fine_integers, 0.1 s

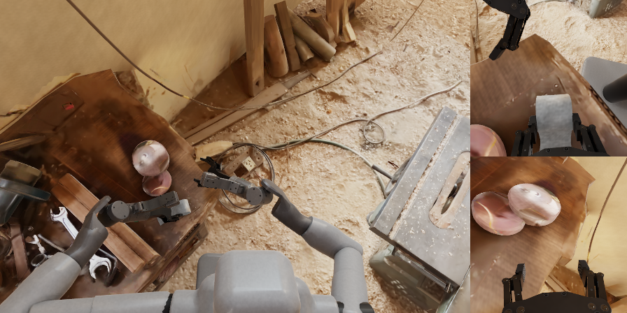R 440 182 115, 44 81 -39, 86 -26 44, 71. L 310 256 69, 26 -59 -76, -93 -36 -5, 47. Camera 69 53 1215, 36 1 -93, 4 -100 1
44019,18165,11494,-16932,-16871,-15111,7149,31047,25642,6950,21761,-15234,8362,4713

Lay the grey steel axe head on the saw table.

44022,18163,11491,-16923,-16869,-15104,7236,31113,25671,9095,21742,-15253,8423,316
